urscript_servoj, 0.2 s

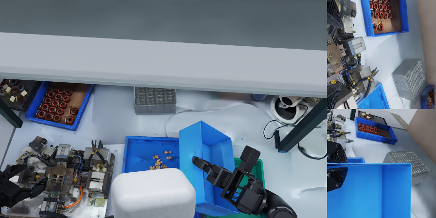R joints 29 -48 -19 -152 -123 32 -46, 334 -129 306, 60 54 -59, 0 -74 -67, 6. L joints 32 8 59 -139 0 45 -77, 269 442 243, 74 -32 -59, -39 -92 1, 92. Camera -5 -30 1265, 49 3 -87, 7 -100 1
servoj([0.5135, -0.8418, -0.3339, -2.6473, -2.1543, 0.5528, -0.8039]) # right
rq_move(239) # right
servoj([0.5669, 0.1422, 1.0353, -2.4325, 0.0076, 0.7791, -1.3466]) # left
rq_move(0) # left

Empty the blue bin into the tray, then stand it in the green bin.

servoj([0.4022, -0.9369, -0.2531, -2.7139, -2.1406, 0.4875, -0.9962]) # right
rq_move(255) # right
